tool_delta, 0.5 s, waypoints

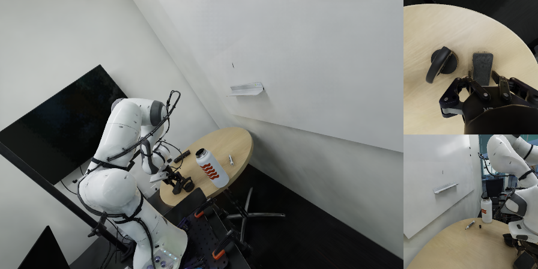R -594 634 1018, 0 100 1, -96 0 29, 63. Camera 654, -23 36 90, 84 54 0

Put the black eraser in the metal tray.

R500499500500501501445
